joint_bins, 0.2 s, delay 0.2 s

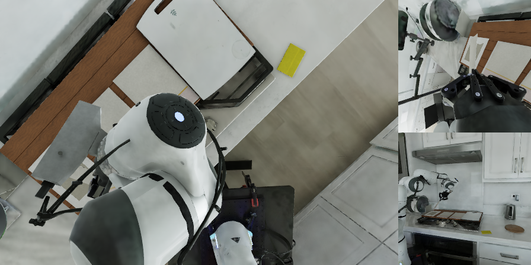R joints -12 10 36 -94 36 92 138, 463 365 270, -39 58 -71, 73 -28 -63, 2. Camera 620 157 759, -16 -4 -99, -5 -100 4

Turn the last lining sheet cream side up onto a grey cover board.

136 139 129 130 134 132 143 0
